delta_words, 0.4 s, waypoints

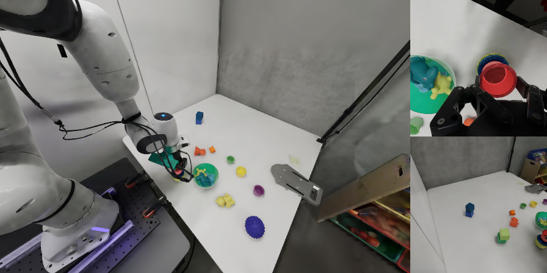R -151 620 400, 1 100 -1, -93 1 37, 68. Camera 734, 1 69 72, 100 -2 0

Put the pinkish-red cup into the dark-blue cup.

R left 2 away 2 cw 1 close 40
